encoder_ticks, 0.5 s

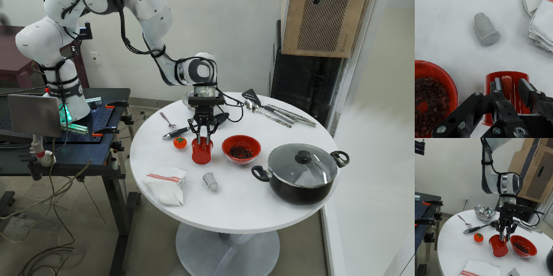R joints -21 42 17 -114 -71 131 -36, 554 -142 104, -3 -57 -82, -100 4 1, 25. Camera 562 -1166 924, 1 79 -62, 100 -1 0
1809,2522,2241,751,1246,3538,1641,25

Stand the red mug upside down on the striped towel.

1418,2550,2459,693,1630,3740,1121,25
